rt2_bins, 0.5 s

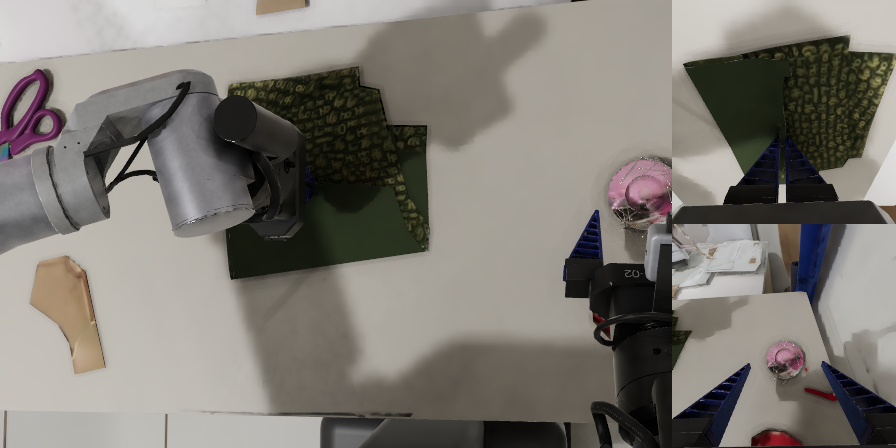R 334 -319 63, 79 -1 -62, -2 -100 -1, 103. L 376 46 22, -1 2 -100, 100 1 -1, 9. Camera 296 -211 839, 4 26 -96, 1 -97 -26

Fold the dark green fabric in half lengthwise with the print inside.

0 128 128 128 128 128 128 0 94 123 201 149 127 147 255
